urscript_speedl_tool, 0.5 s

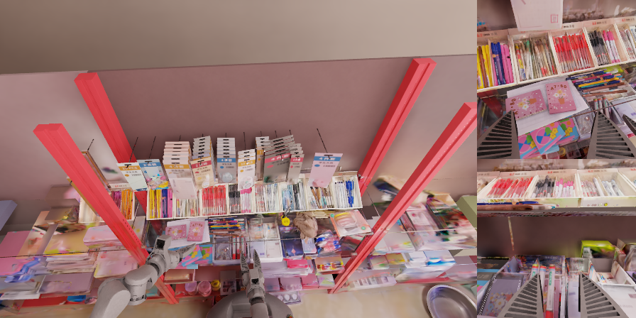R 24 1268 544, -12 23 97, 99 0 13, 56. L -278 1044 498, 16 67 72, 98 0 -22, 118. Camera 1421, -2 72 69, 100 2 0

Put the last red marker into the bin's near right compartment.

speedl(in_tool([0.037, 0.062, -0.112, 0.06, -0.12, -0.02]), a=5) # right
rq_move(34) # right
speedl(in_tool([0.000, 0.000, 0.000, 0.00, 0.00, 0.00]), a=5) # left
rq_move(3) # left
